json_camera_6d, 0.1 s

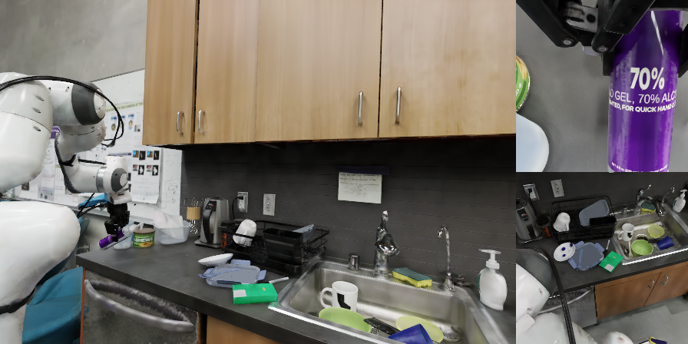R -584 270 1049, -6 98 20, -4 20 -98, 46. Camera 504, 4 -100 0
{"arm": {"position": [-0.584, 0.270, 1.049], "rotation": [0.997, 0.072, -0.028, -0.042, 0.200, -0.979], "gripper": 0.046}}

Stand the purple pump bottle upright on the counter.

{"arm": {"position": [-0.586, 0.262, 1.055], "rotation": [0.986, -0.154, 0.059, 0.091, 0.215, -0.972], "gripper": 0.007}}
